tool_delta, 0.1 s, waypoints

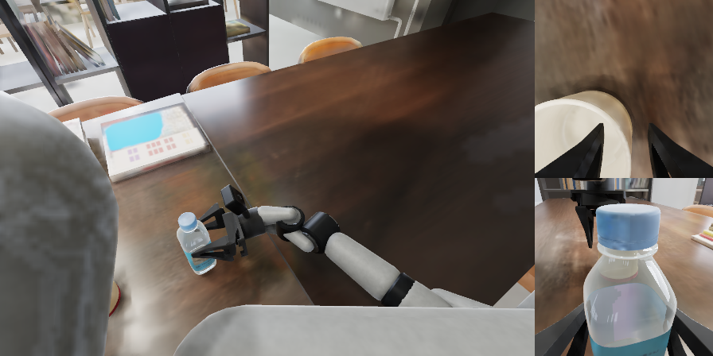R -141 457 271, -94 5 -33, -33 -1 95, 56. L -322 478 153, 45 88 13, 30 -1 -95, 34. Base. Camera 552, 0 72 69, 100 0 0

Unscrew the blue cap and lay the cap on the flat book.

R500501500500499500459 L502499497501500500501 B500500500
